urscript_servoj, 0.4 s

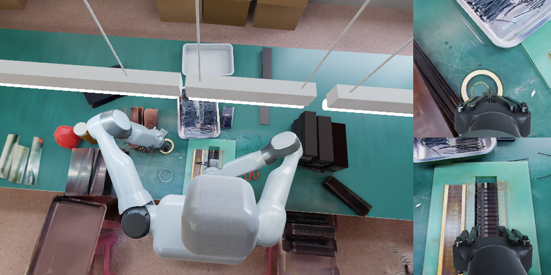R joints 19 67 -93 124 140 27 73, 289 -31 61, 31 0 -95, 1 -100 0, 40. L joints 134 64 -40 -99 -125 9 -7, 409 259 12, 15 -8 -98, -50 -87 0, 3. Camera 32 -9 1386, 32 2 -95, 8 -100 1
servoj([0.3270, 1.1773, -1.6201, 2.1559, 2.4497, 0.4716, 1.2657]) # right
rq_move(141) # right
servoj([2.3334, 1.1177, -0.6937, -1.7267, -2.1757, 0.1588, -0.1156]) # left
rq_move(246) # left

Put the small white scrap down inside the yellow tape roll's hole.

rq_move(142) # right
servoj([2.3171, 1.1184, -0.6946, -1.7339, -2.1807, 0.1703, -0.1139]) # left
rq_move(220) # left
